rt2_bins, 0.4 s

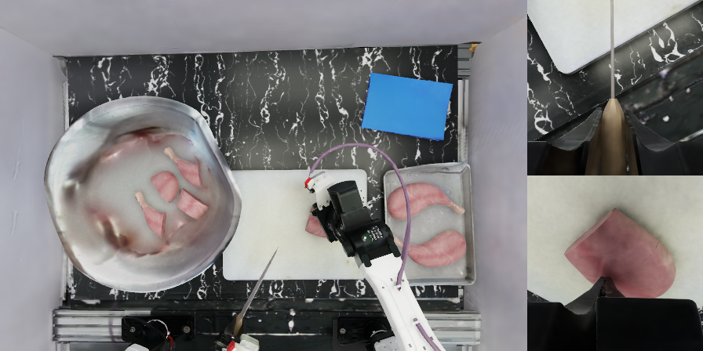R 314 -156 63, 4 27 -96, 51 -83 -21, 0. L 70 68 100, 69 -32 -65, -46 -89 -6, 20. Camera 455 0 852, -2 1 -100, 0 -100 -1

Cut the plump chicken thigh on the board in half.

0 127 123 128 131 138 91 253 161 93 133 129 131 138 255
